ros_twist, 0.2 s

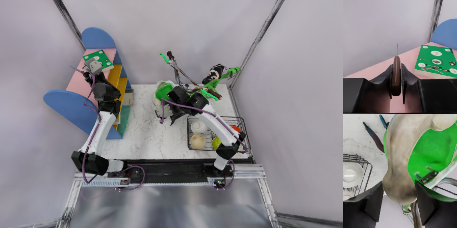R 303 -43 325, 47 33 -82, 73 38 57, 56. L 371 403 505, 56 78 29, 81 -59 0, 13. Camera -137 -7 960, 52 0 -85, -1 -100 0

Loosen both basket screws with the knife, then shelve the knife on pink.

right_twist: {linear: {x: 0.000, y: 0.000, z: 0.000}, angular: {x: 0.00, y: 0.00, z: 0.00}}
right_gripper: {position: 0.015}
left_twist: {linear: {x: -0.001, y: 0.003, z: -0.004}, angular: {x: 0.00, y: -0.01, z: 0.03}}
left_gripper: {position: 0.000}
